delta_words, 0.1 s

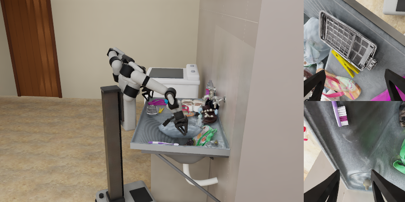R 197 720 1425, 34 91 -25, 26 16 95, 43. L -18 710 2003, 24 82 -52, -32 57 76, 82. Base. Camera 792, 0 34 94, 100 0 0

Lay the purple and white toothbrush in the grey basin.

R left 28 up 2 tipnear 1 ccw 2 tipleft 3 open 1 L right 0 open 1 B500500500
